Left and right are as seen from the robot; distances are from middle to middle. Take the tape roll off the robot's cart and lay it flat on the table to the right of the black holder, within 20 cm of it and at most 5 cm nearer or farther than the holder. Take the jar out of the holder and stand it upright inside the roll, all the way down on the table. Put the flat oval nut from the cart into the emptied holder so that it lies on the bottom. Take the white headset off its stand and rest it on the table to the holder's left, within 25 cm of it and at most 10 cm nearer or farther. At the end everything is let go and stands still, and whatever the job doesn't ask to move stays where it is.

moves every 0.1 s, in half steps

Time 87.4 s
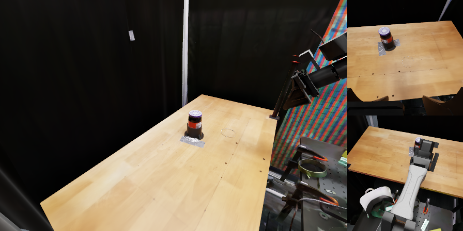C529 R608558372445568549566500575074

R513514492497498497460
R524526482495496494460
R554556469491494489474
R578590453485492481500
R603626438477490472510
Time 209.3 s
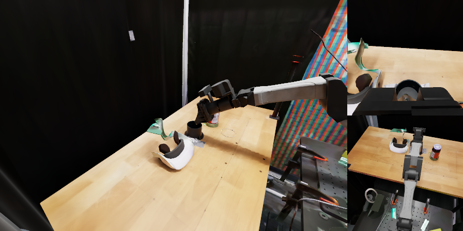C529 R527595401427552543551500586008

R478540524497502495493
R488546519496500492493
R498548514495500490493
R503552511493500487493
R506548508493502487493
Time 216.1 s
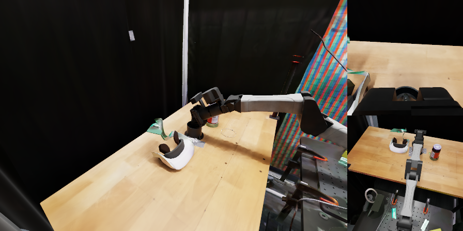C529 R523606406430557543552500585015

R500498500500500500511
hold
hold
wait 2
R507484498
R512468495
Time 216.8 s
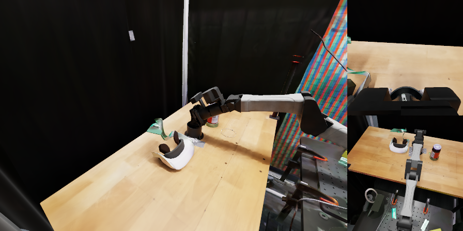C529 R523606406430558542552500585019

R520430489501500503500
R528392486504500508500
R556364467506500508500
R575342454508500513500
R586340445510500516500
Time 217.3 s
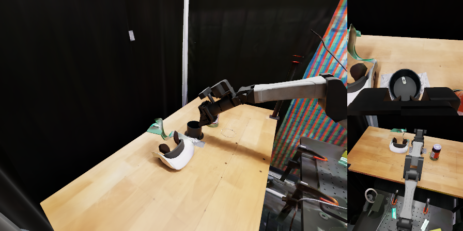C529 R536596399434564540552500585019

R585350449510500516500
R568376458510500516500
R557402465508500513500
R541426475508500513500
R529442482507500513500
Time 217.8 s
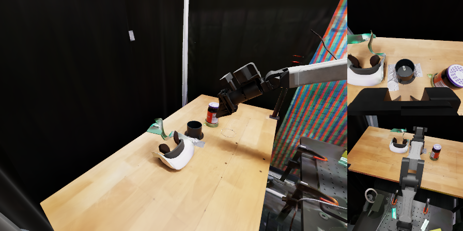C529 R550580390433562541552500585019

R513452492507500513500
R500454500508500513500
R495458503508500513500
R495458503508500513500
R495458503508500513500
R495458503508500513500
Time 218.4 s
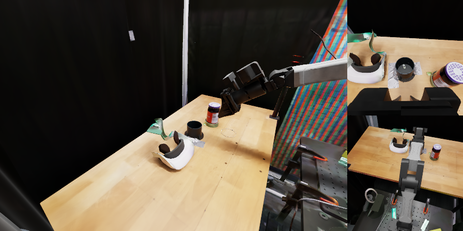C529 R553579389433562541552500585019

R495458503507500513500
R492466504507500511500
R495480503504500508500
hold
R501510498
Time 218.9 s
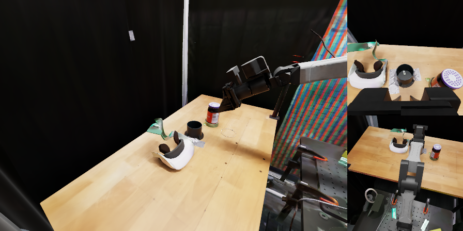C529 R552573389429556543552500585019

R503512499
R503510499
R503510499
R503510499
R501508498
R500508500
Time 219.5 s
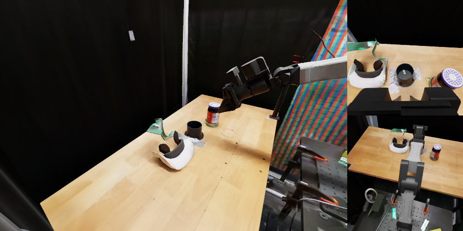C529 R552573389429556543552500585019

R500508500
R500506500
R500506500
R500506500
R500506500
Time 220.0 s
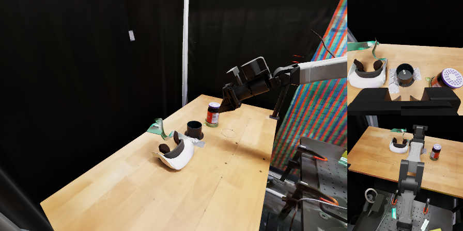C529 R552573389429556543552500585019

R500506500
R500506500
R500506500
R501506498
R501506498
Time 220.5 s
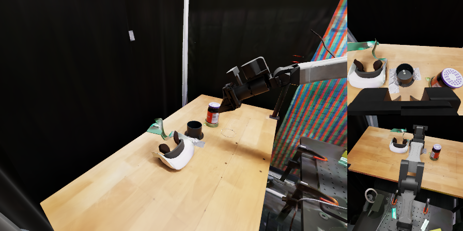C529 R552573389429556543552500585019

R501506498
R501506498
done
